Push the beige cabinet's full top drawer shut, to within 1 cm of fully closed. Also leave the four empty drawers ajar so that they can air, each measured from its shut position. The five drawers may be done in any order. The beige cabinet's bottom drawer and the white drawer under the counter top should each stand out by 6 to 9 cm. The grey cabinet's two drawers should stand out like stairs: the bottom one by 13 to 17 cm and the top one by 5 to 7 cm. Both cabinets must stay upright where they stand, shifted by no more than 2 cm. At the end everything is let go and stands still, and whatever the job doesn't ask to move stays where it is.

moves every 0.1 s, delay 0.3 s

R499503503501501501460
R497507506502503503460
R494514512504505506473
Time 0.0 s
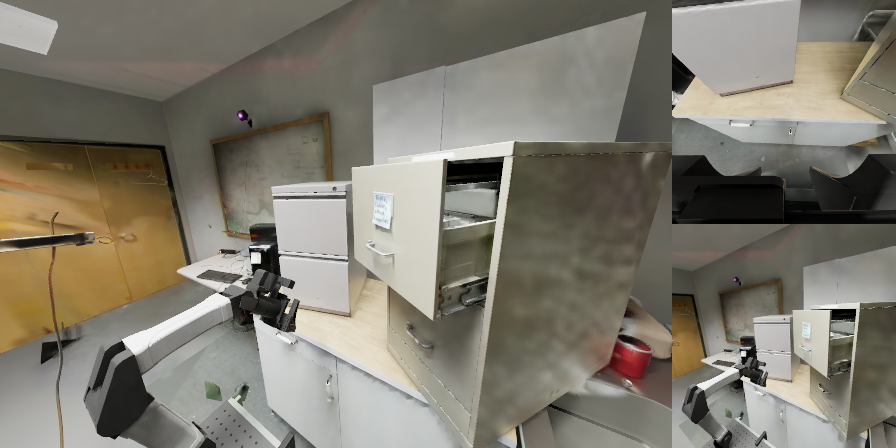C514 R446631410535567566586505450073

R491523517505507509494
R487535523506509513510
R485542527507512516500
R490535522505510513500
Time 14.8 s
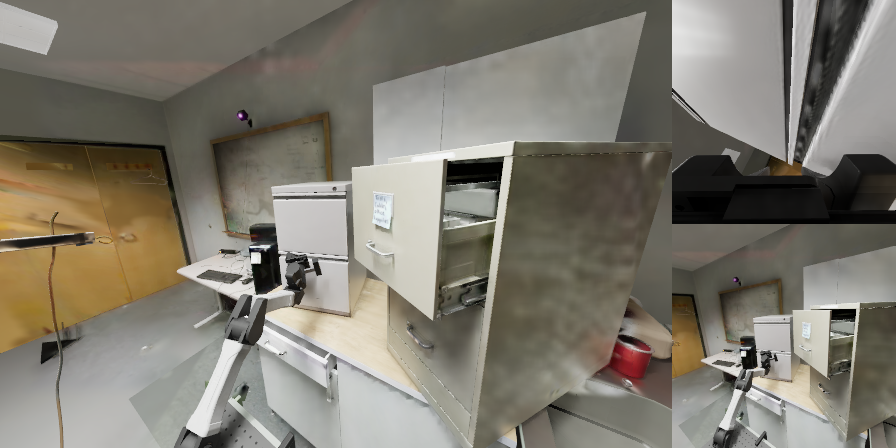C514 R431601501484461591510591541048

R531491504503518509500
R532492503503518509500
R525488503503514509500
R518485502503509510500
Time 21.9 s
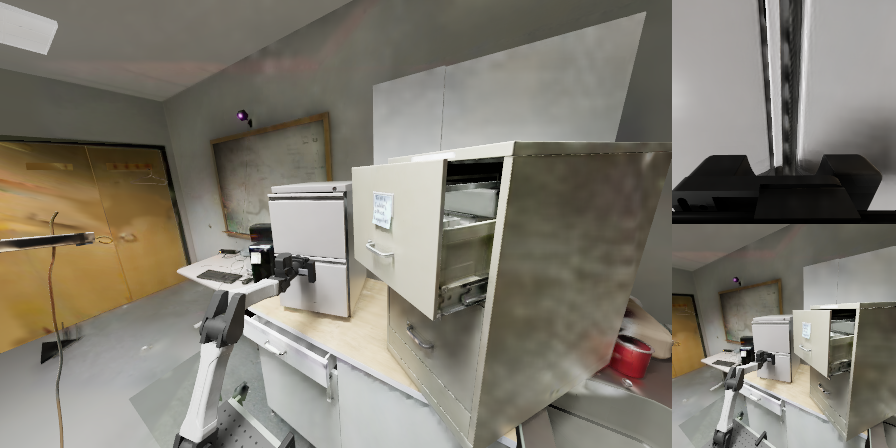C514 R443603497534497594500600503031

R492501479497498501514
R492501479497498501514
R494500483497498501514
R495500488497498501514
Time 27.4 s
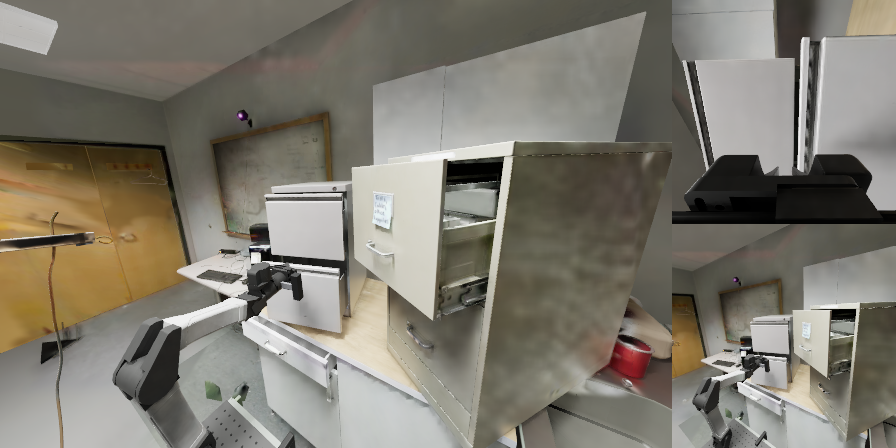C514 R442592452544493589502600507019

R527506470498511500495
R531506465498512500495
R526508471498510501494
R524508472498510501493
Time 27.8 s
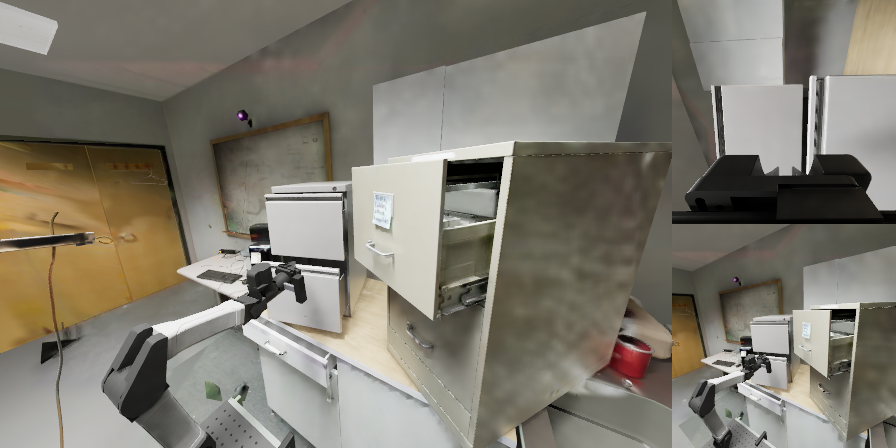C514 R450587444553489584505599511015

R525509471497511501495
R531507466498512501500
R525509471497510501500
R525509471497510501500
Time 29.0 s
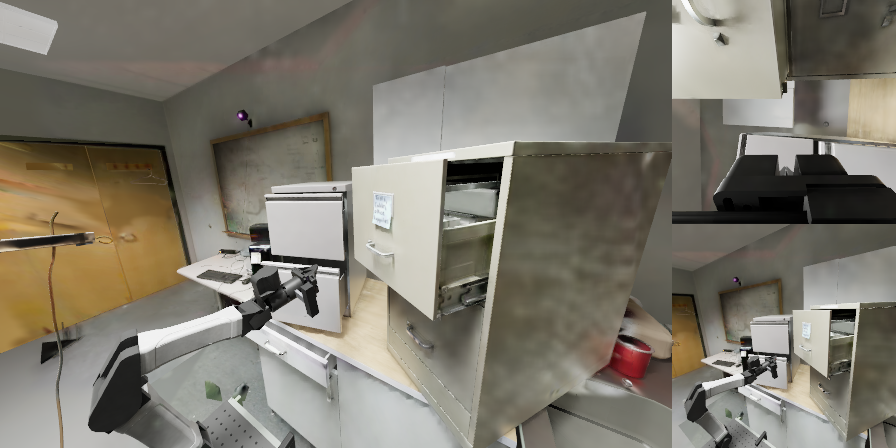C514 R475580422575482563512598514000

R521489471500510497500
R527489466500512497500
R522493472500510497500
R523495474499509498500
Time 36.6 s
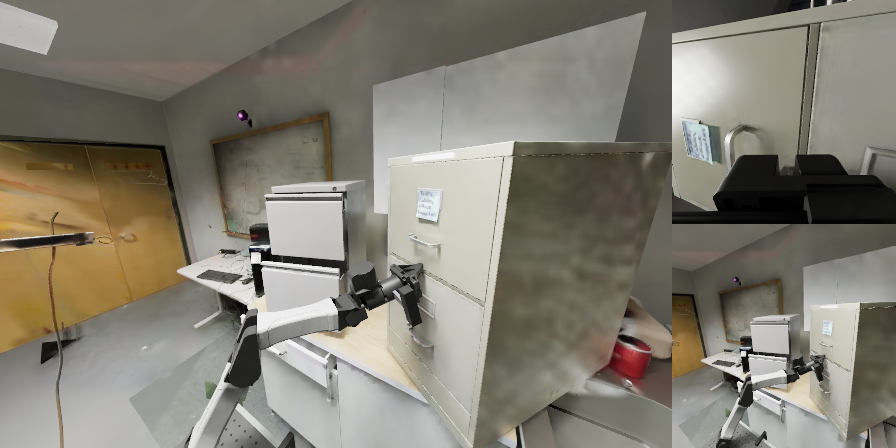C514 R555571397593470521530595506000

R496494499
R496492499
R494480497503502495500
R493469496505503492500
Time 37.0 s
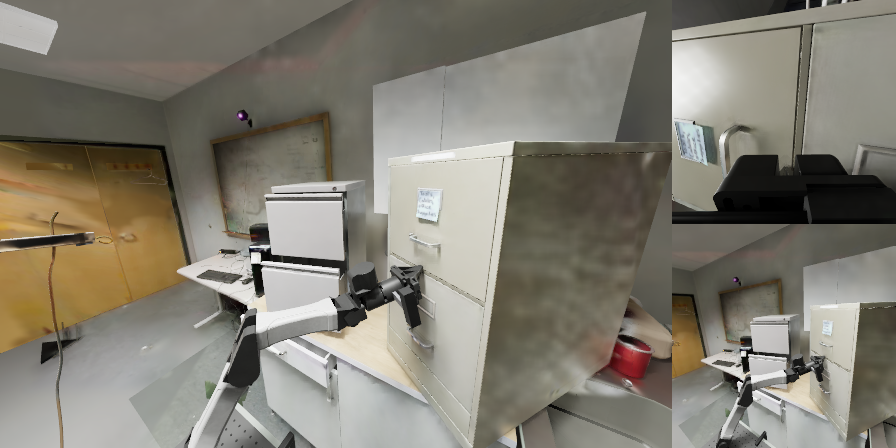C514 R555573397594473522526596505000

R483472492505503492500
R473474490504502493500
R471492490503500494540
R475506492503498495540
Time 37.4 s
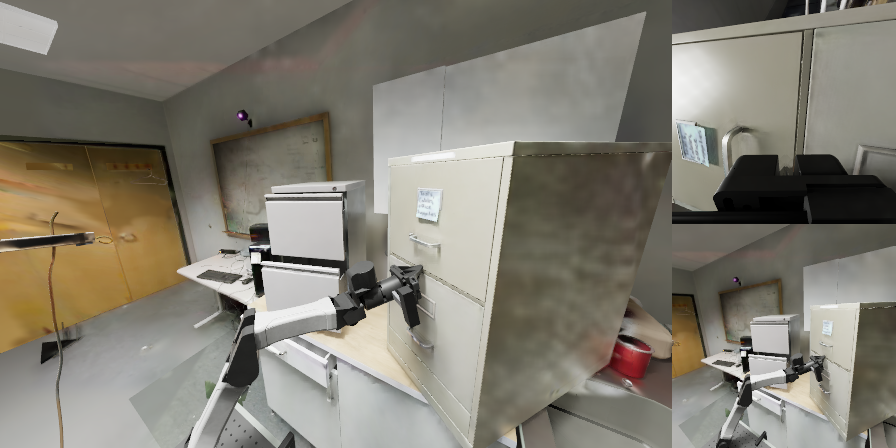C514 R554572396594473520526596505000

R486508496503498495531
R494521498502497498510
R494528499502496499500
R491533497501495499500
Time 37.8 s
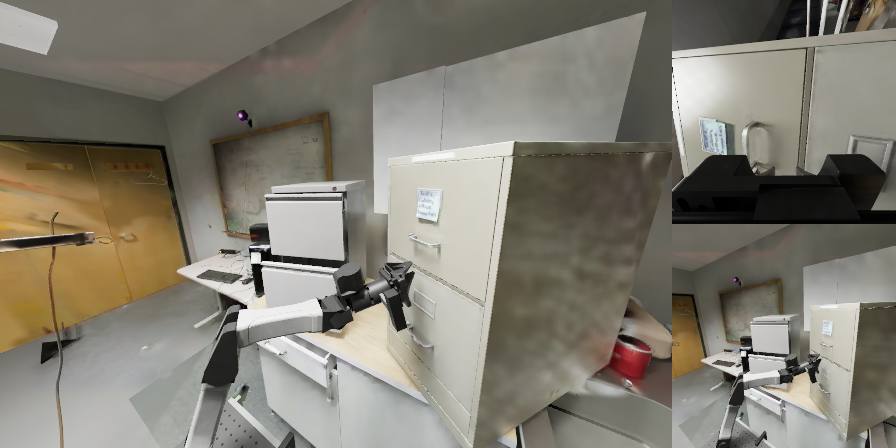C514 R546572392594472519527596505036

R489531494502495498500
R489525493502494497500
R487522493502494496500
R489507496503495494500
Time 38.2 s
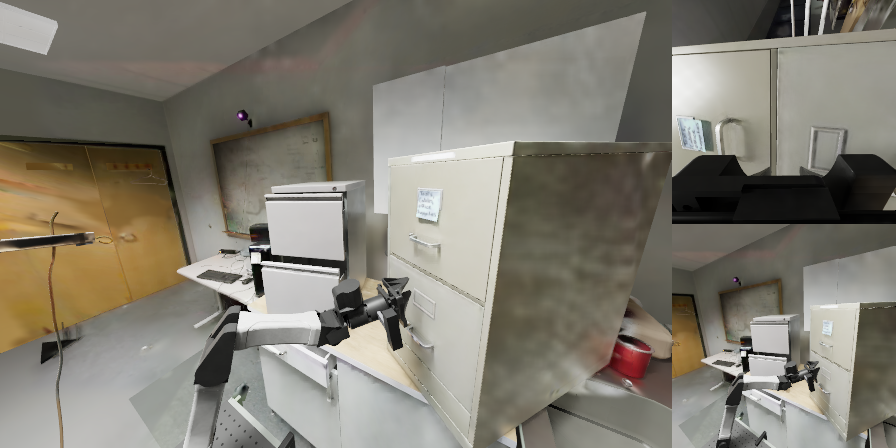C514 R544585392595478521521598505042

R490509497503495494500
R491513498503495495500
R491523497502494496500
R494517497502496497500
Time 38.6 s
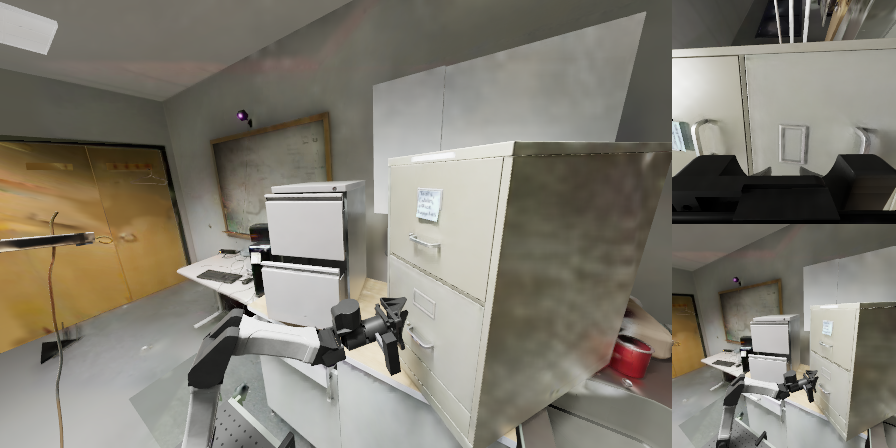C514 R542600389596484525516599504042

R498519498501496497500
R500522500502495497500
R501532500501495498500
R504533500501496499500
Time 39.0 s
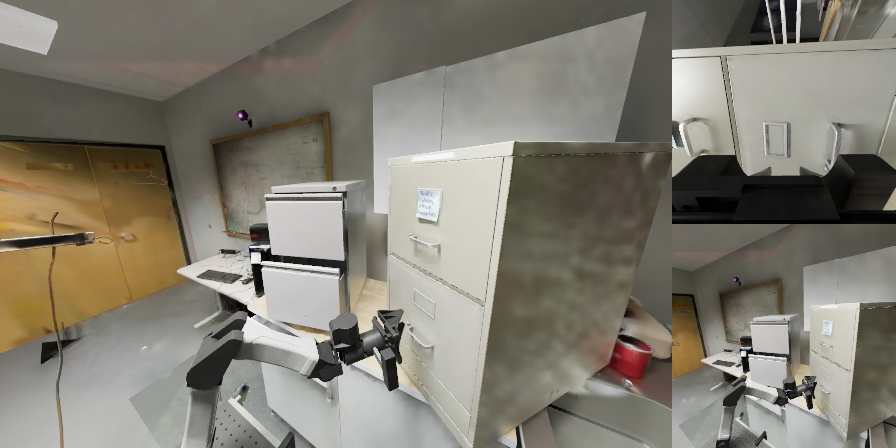C514 R539609388595485528514599505042

R509538502500496501500
R511534504500496501500
R511530504501496500500
R510528503501497500500
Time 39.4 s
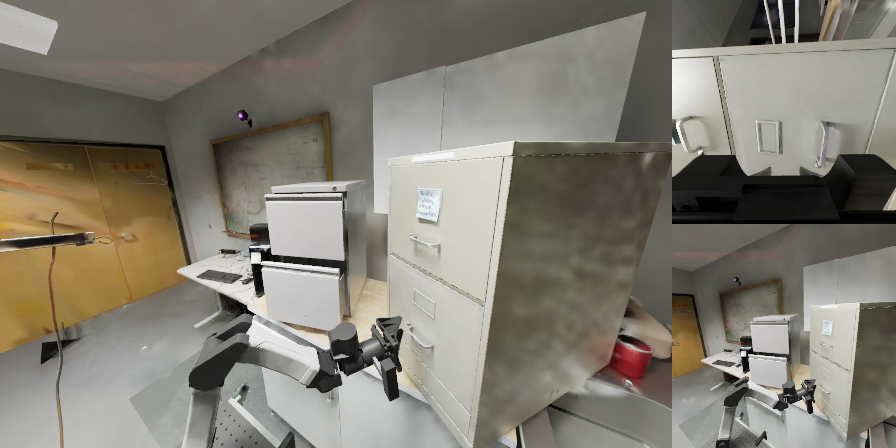C514 R538615387594485530514599505042

R509523502501497499500
R508519502
R508517502
R508516502
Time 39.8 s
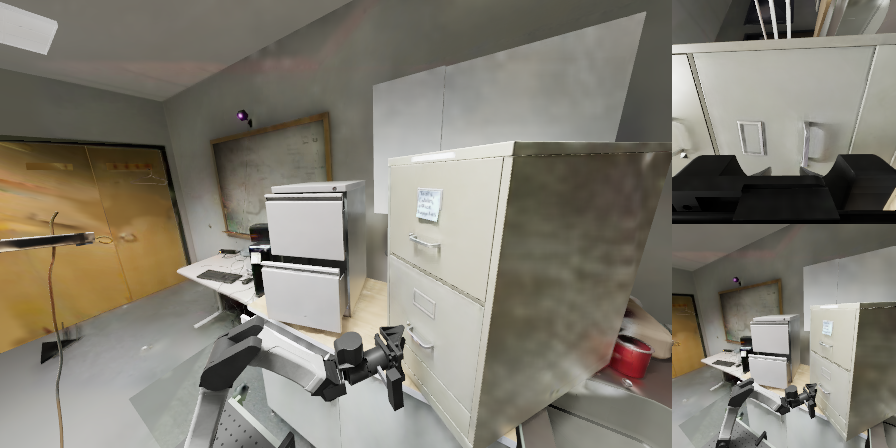C514 R540622388594487533512599505042

R508516502501498499500
R509516502
R509514502
R508510502
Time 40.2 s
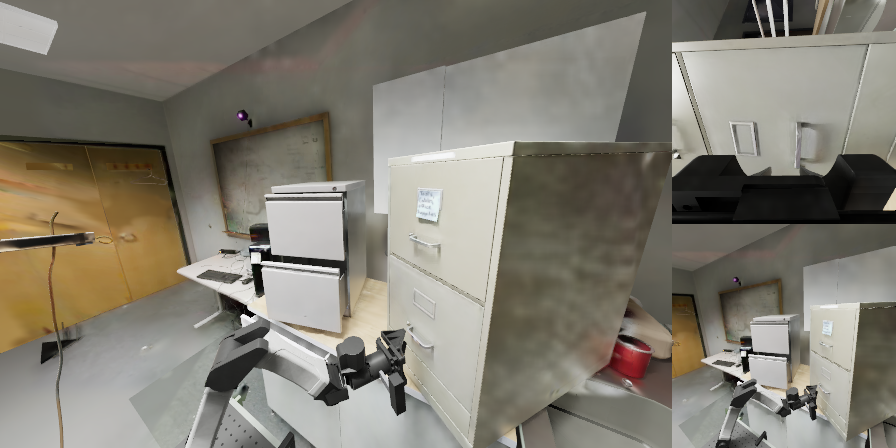C514 R541626388593487534512599505042

R507507501
R506503501501499498500
R506502501501499498500
R506502501501499498500
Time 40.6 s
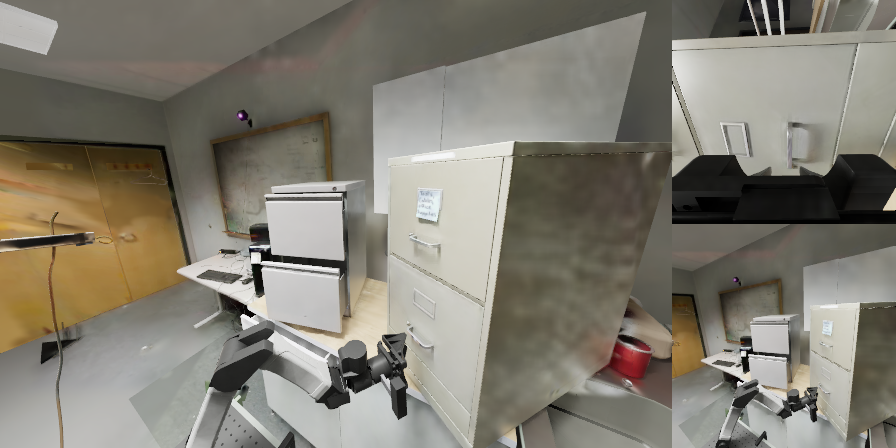C514 R542629389593489534510599504042

R506502501501499498500
R505502501
R504502500
hold
R501497500
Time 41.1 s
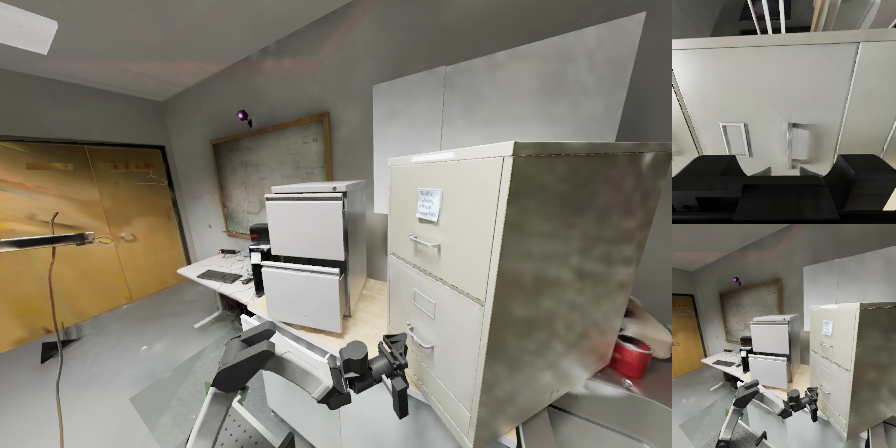C514 R542630389593488535511599505042

R500497500
hold
hold
hold
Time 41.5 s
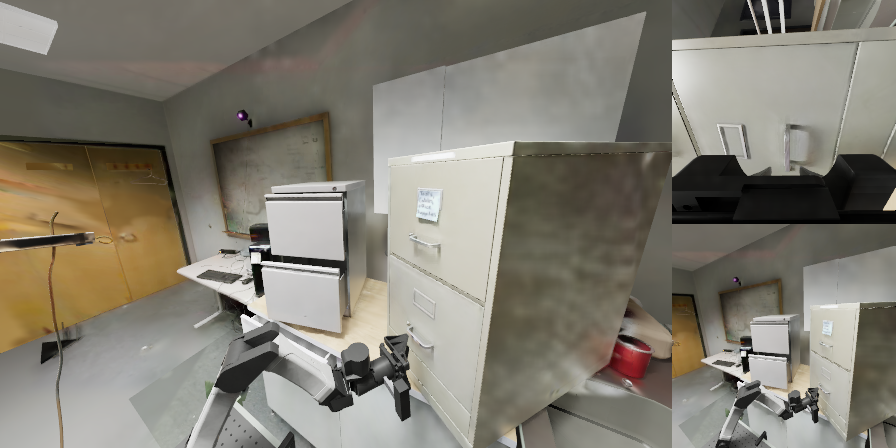C514 R543630389593487535512599505042

hold
R506502502
R512502504
R520502507
R524504509
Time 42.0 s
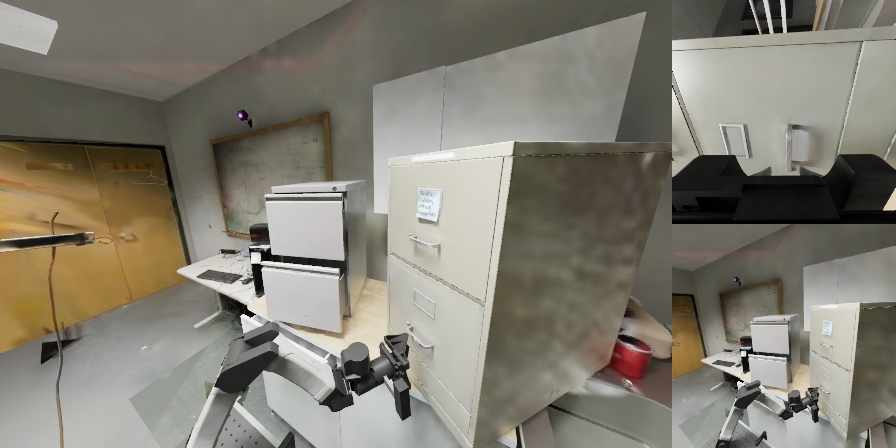C514 R543629389593486535512599506042

R523508509500500503495
R520511509499500505495
R514511507499500505487
R510507505499500504492
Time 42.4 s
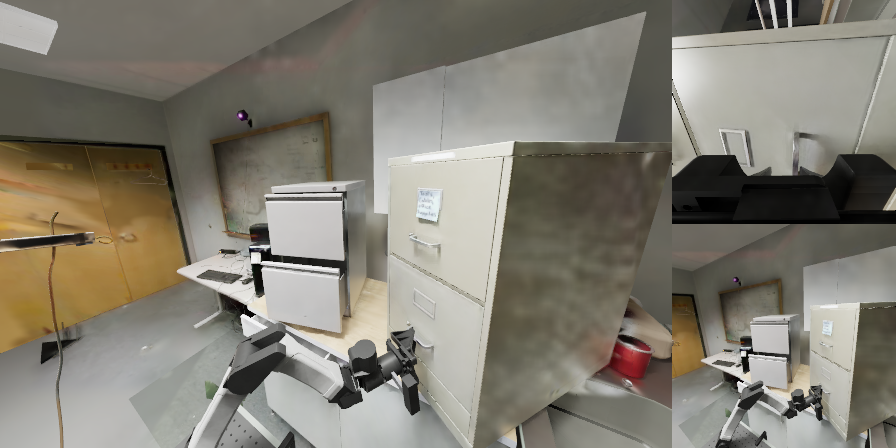C514 R550627390592482535516598507041

R506507504499500504467
R503503503500500502478
R501502503500500502486
R501498502500500501492
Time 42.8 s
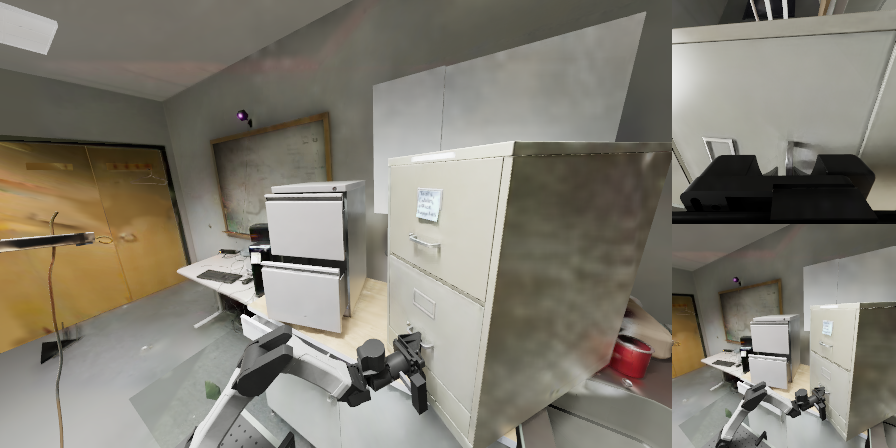C514 R554629391592485535514599506018

R501498502500500501492
R501498503500500501492
R501498503
R501499502
R500499502
R498498501
R494499500
R489499498
R479500494
R470500490
R461501487
R456501488
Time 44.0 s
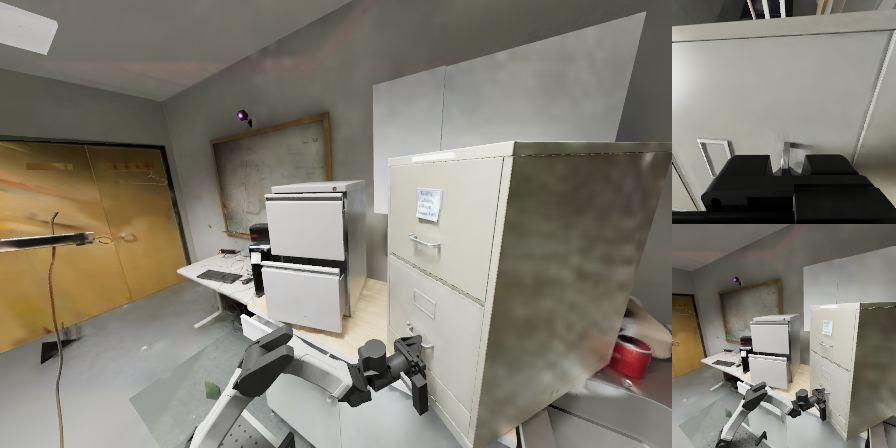C514 R554630392592486536513599505008

R457501488
R458501489
R464501491
R468501493
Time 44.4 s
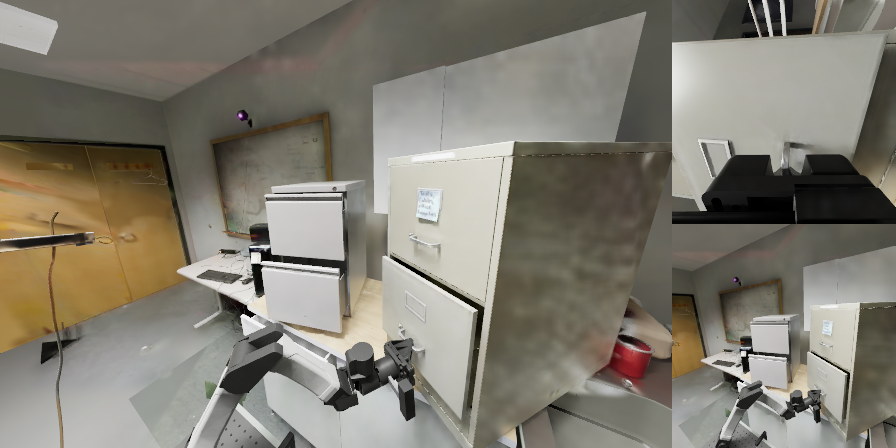C514 R545630388593487533512599505007

R477501496500497500492
R482501498500497500492
R486501500500497500526
R487501500500497501526
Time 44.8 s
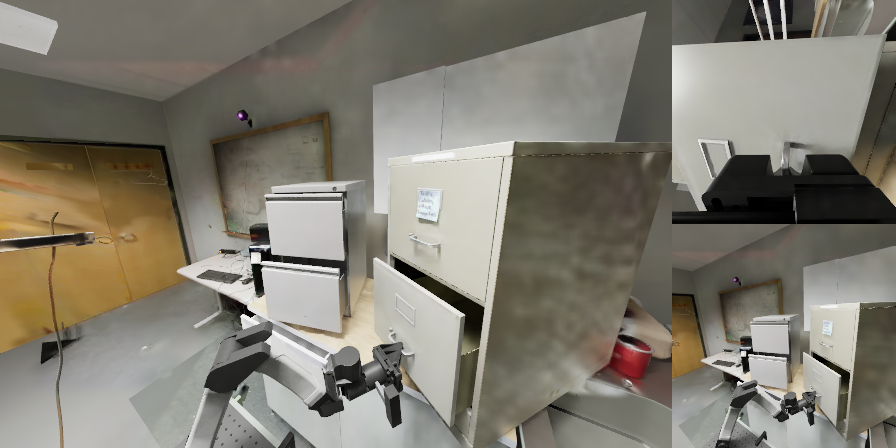C514 R538630385594487533512599505007

R487500500500497501523
R490496498
R493493497
R496494498
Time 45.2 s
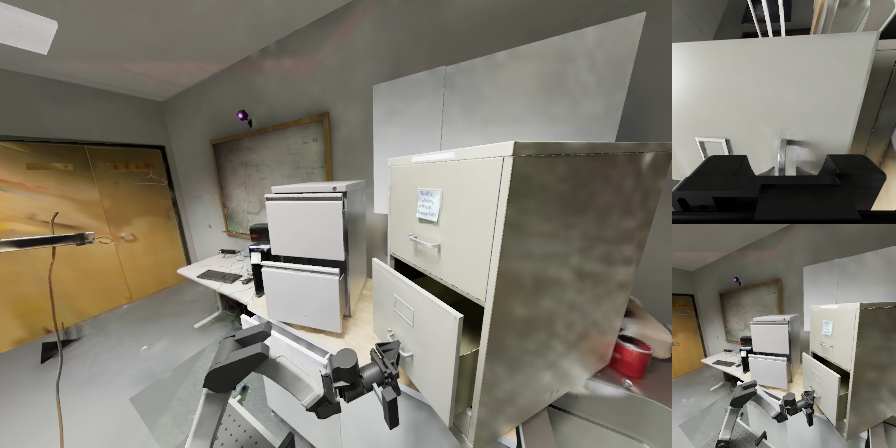C514 R536632385593488534511599506033

R498498499
R500502500
R500503500
R496503498
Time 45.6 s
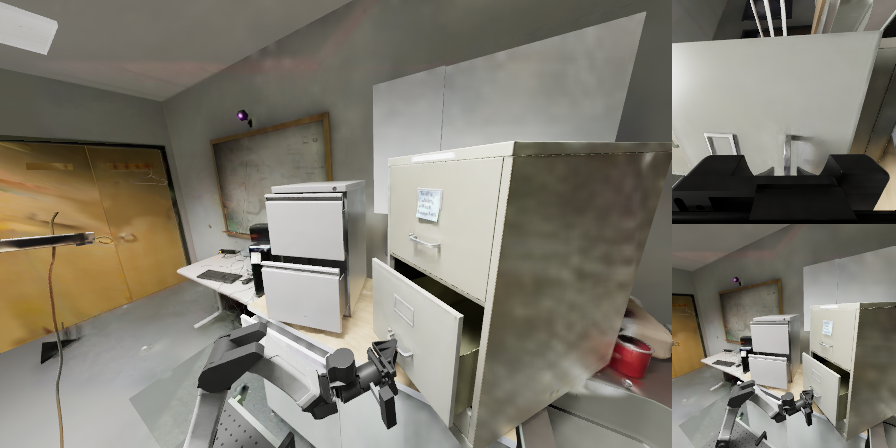C514 R534629385592487536512599506033

R492503497
R484503493
R478498491
R474495489501500497518
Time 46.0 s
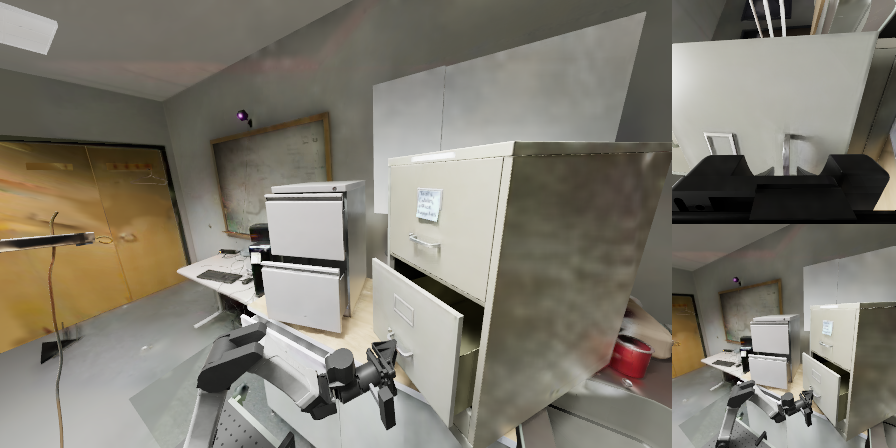C514 R533631385593488536511599506033

R474493489501500496518
R477493491501500496511
R486494495500500497500
R489494496500500497521
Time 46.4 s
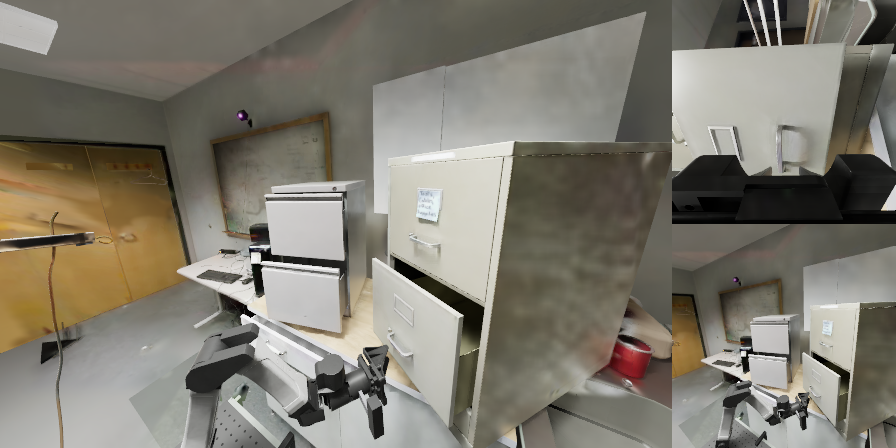C514 R525633382593490535509599505047

R491494496500500497521
R489496495500500498512
R491495496
R493495497
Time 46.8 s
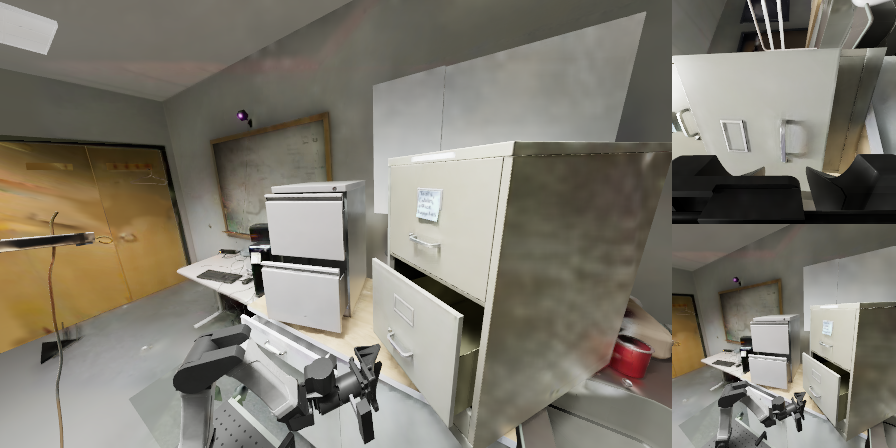C514 R520633380593488535510599506068

R493494498
R493494497
R493494497
R496495498
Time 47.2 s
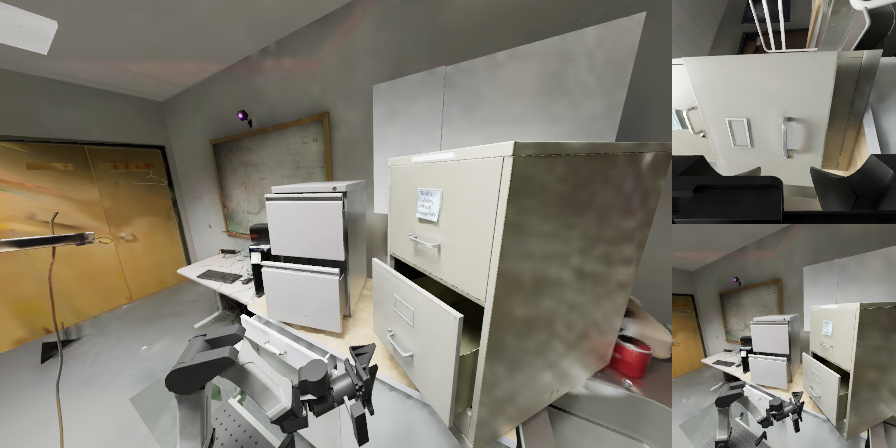C514 R517632379593488535511599506074

R498498499
hold
R501502499
R501502499
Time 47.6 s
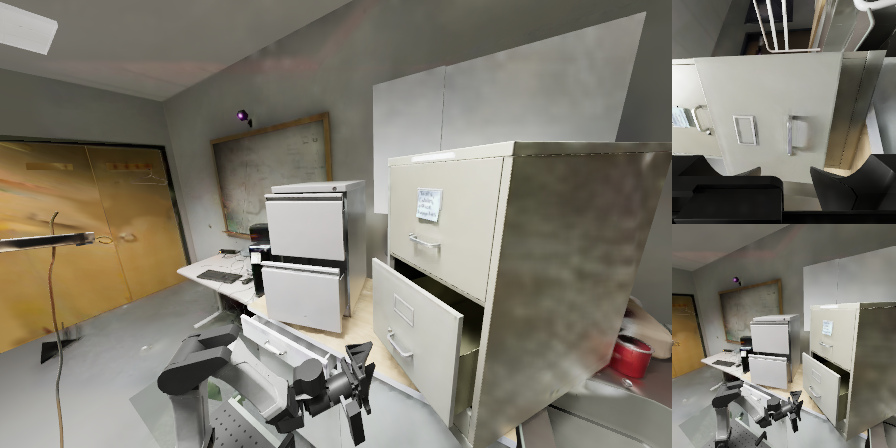C514 R515630378593486535513599506074

hold
hold
hold
hold
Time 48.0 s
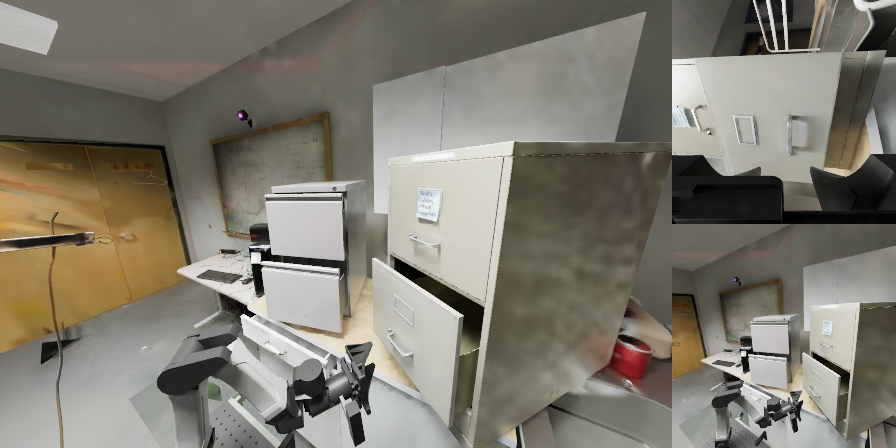C514 R515630378593486535512599506074

hold
hold
hold
hold
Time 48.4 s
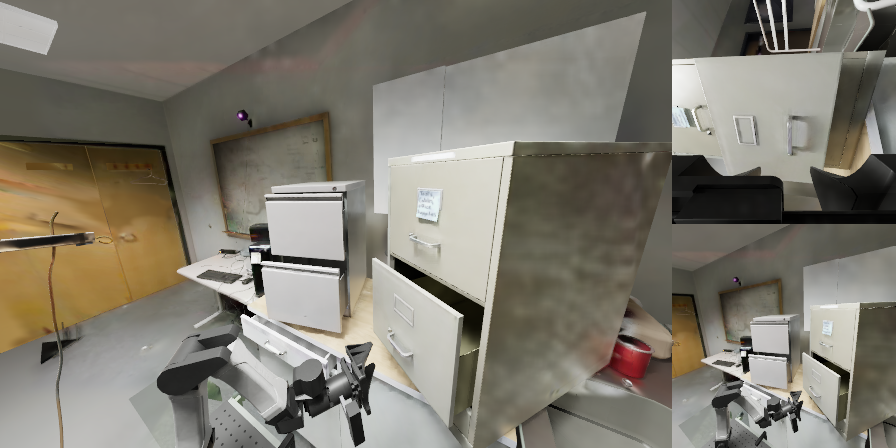C514 R515630378593486535512599506074

hold
hold
hold
hold
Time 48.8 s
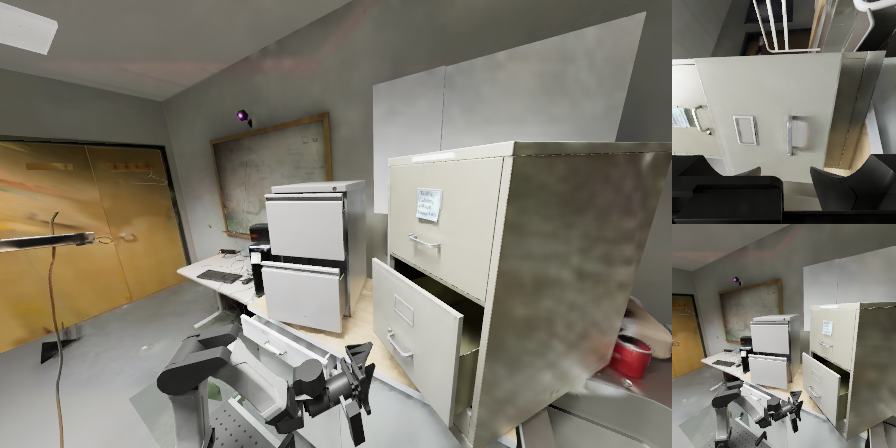C514 R515630378593486535512599506074

done
